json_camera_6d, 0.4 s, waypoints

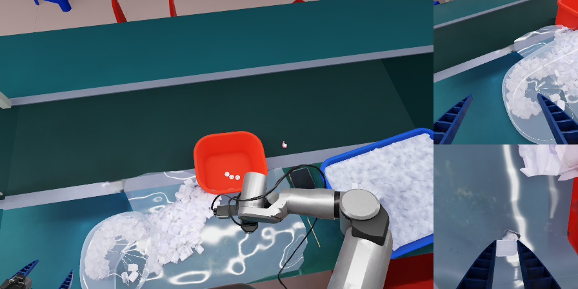R 109 266 1052, 1 43 90, 2 -90 43, 30. L -465 355 837, 18 -48 86, 97 24 -7, 102. Camera 1115, 0 -43 -90
{"right": {"position": [0.109, 0.266, 1.052], "rotation": [-1.000, -0.017, 0.018, 0.023, -0.902, 0.430], "gripper": 0.030}, "left": {"position": [-0.465, 0.355, 0.837], "rotation": [0.176, -0.842, -0.510, 0.968, 0.243, -0.067], "gripper": 0.102}}

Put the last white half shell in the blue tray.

{"right": {"position": [0.243, 0.181, 0.991], "rotation": [-0.986, -0.093, 0.139, 0.139, -0.916, 0.377], "gripper": 0.000}, "left": {"position": [-0.465, 0.355, 0.837], "rotation": [0.176, -0.842, -0.510, 0.968, 0.243, -0.067], "gripper": 0.102}}
